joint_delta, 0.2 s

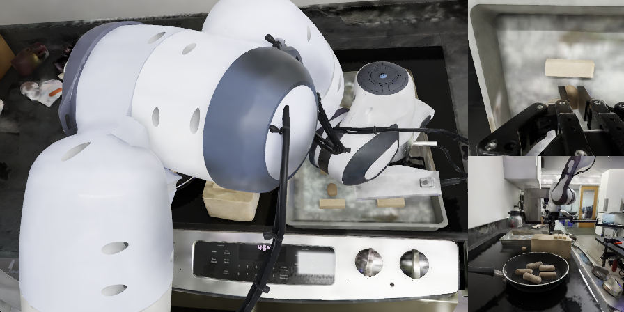R joints -16 36 -11 -121 15 165 -42, 521 -300 28, 10 -10 -99, -4 99 -11, 17. Camera -4 -208 872, 56 22 -80, 14 -98 -17

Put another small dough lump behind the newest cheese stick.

R509491491499494486507513
